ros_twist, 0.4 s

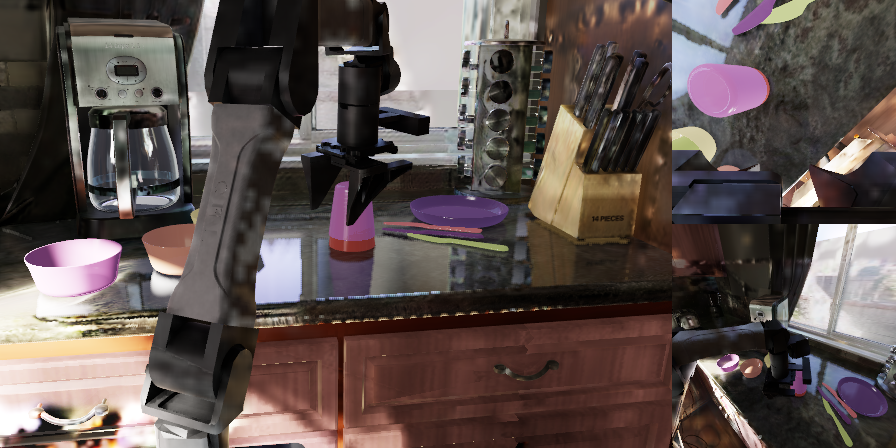R 331 -160 95, 11 1 -99, -82 -56 -9, 74. Camera -456 -73 298, 96 -11 -27, -12 -99 0

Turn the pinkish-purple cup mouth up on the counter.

twist: {linear: {x: 0.168, y: -0.051, z: 0.028}, angular: {x: -0.47, y: -0.31, z: 0.86}}
gripper: {position: 0.074}
